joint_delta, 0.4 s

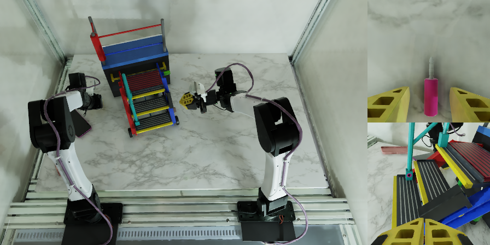R joints 20 115 70 7 -68 -47, 382 -11 147, -2 97 -23, 98 6 19, 0. L joints 11 117 72 -14 1 4, 471 385 13, 50 6 -86, 12 -99 0, 36. Camera -170 -5 946, 50 -1 -87, -1 -100 1

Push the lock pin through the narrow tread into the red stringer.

L500495499488497501464
